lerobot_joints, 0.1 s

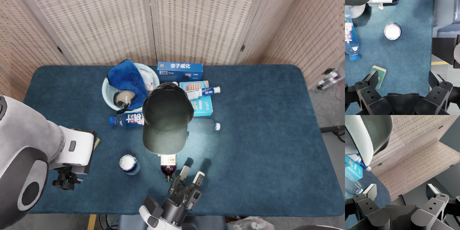R joints 7 16 65 -160 -87 68 62, 324 -80 228, 88 -45 11, -30 -38 88, 85. L joints -1 -41 -1 -154 -1 113 44, 326 238 298, -1 0 -100, -100 1 1, 85. Camera 238 -14 857, 40 1 -92, 3 -100 1
{"right_j1.pos": 6.7, "right_j2.pos": 16.2, "right_j3.pos": 64.7, "right_j4.pos": -160.2, "right_j5.pos": -86.9, "right_j6.pos": 68.1, "right_j7.pos": 61.7, "right_grip.pos": 100, "left_j1.pos": -0.9, "left_j2.pos": -40.6, "left_j3.pos": -1.0, "left_j4.pos": -154.2, "left_j5.pos": -0.9, "left_j6.pos": 112.8, "left_j7.pos": 44.3, "left_grip.pos": 100}

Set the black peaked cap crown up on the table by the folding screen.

{"right_j1.pos": 17.3, "right_j2.pos": 29.0, "right_j3.pos": 54.8, "right_j4.pos": -160.2, "right_j5.pos": -102.5, "right_j6.pos": 57.7, "right_j7.pos": 49.8, "right_grip.pos": 100, "left_j1.pos": -0.9, "left_j2.pos": -40.6, "left_j3.pos": -1.0, "left_j4.pos": -154.2, "left_j5.pos": -0.9, "left_j6.pos": 112.8, "left_j7.pos": 44.3, "left_grip.pos": 100}
